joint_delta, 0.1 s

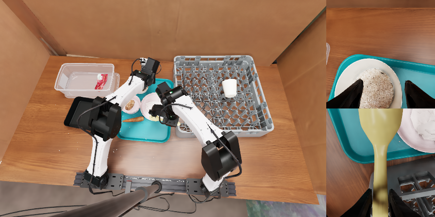R joints 33 106 88 -75 -1 -44, 285 -64 139, -3 0 -100, 98 -22 -3, 18. L joints -23 133 110 -33 -26 -21, 562 96 109, 63 21 -75, 14 -98 -15, 49. Camera 35 -36 872, 40 2 -92, 6 -100 1

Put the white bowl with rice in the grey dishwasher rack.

R447464494488494391482 L472527515509465471499
